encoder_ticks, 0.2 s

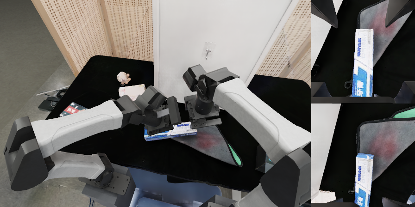R joints 41 95 90 -74 13 105, 265 -20 181, 29 -6 -96, -88 -41 -24, 73. L joints -36 65 47 -36 5 32, 226 94 126, 42 -42 -81, -88 -40 -25, 40. Camera -114 -3 725, 59 18 -78, 28 -96 -1
2510,3127,3067,1207,2200,3248,73,1636,2787,2587,1635,2107,2412,40

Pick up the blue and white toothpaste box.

2510,3125,3065,1206,2199,3249,73,1732,2799,2540,1684,2227,2470,74
